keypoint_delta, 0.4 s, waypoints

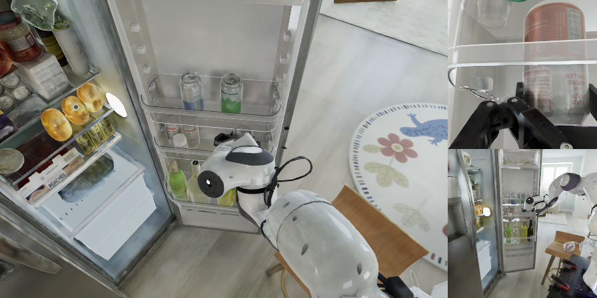R 60 723 611, 27 50 82, -95 1 31, 67. Camera 1710, 0 79 61, 100 0 0

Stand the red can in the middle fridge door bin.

R500501500513501493490501503
